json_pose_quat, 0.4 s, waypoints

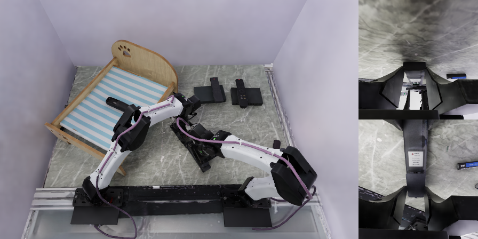R 161 -129 52, 28 16 -95, 51 -86 1, 34. L 253 -73 17, -19 -13 -97, 52 -85 1, 41. Camera -168 -15 958, 50 -1 -86, 1 -100 2
{"right": {"position": [0.161, -0.129, 0.052], "rotation": [0.040, -0.951, -0.264, -0.157], "gripper": 0.034}, "left": {"position": [0.253, -0.073, 0.017], "rotation": [0.038, 0.956, 0.269, -0.112], "gripper": 0.041}}

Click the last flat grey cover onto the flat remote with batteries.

{"right": {"position": [0.160, -0.129, 0.037], "rotation": [0.043, -0.951, -0.263, -0.159], "gripper": 0.000}, "left": {"position": [0.254, -0.073, 0.017], "rotation": [0.038, 0.956, 0.268, -0.111], "gripper": 0.000}}
